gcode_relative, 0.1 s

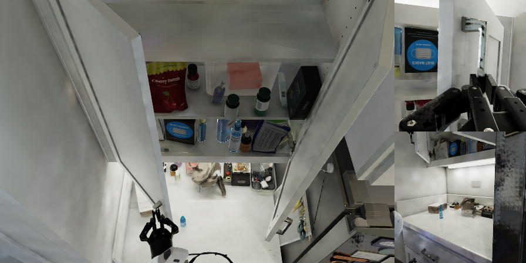R 366 227 654, 97 10 -22, -10 99 -2, 14. Camera -41 146 1744, 56 -8 -83, -13 -99 1

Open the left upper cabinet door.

G91 G1 X-4.2 Y10.3 Z0.0 A0.0 B-0.1 C0.3 S0.4
